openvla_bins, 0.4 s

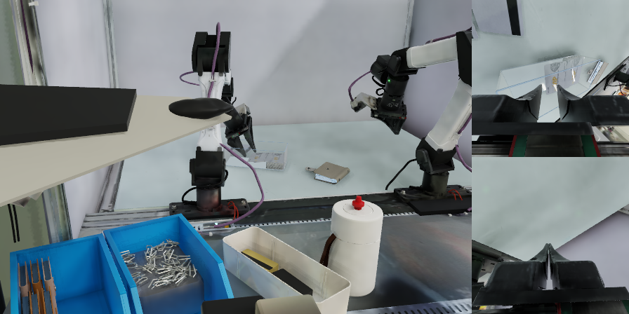R 496 -84 1419, -2 73 68, 20 -66 72, 0. L 42 -23 1479, 54 71 45, 84 -39 -38, 31. Camera 534, 0 -94 -35

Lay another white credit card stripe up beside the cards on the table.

128 128 128 128 128 128 0 134 131 128 128 128 128 97
